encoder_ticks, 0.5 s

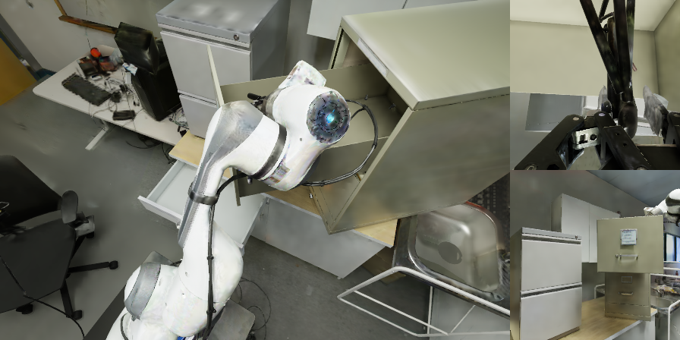R joints 95 -33 -78 -52 0 90 -43, 571 -107 665, 57 58 -58, -73 69 -3, 33. Camera 102 -346 1116, 49 28 -82, 50 -87 0
3127,1678,1156,1461,2043,3072,1561,33

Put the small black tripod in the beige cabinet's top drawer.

3130,1682,1154,1465,2044,3059,1582,0
